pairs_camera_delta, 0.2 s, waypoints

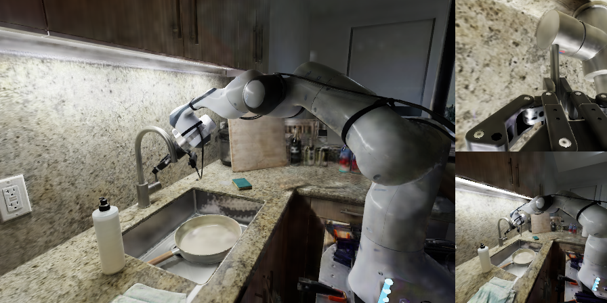R -327 87 1056, -74 66 12, 7 25 -97, 11. Camera 476, -2 -97 -25

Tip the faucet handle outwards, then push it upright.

position x=-2 y=+0 z=-1 rotation rx=-0.6 ry=-0.9 rz=+0.1 grip=-11
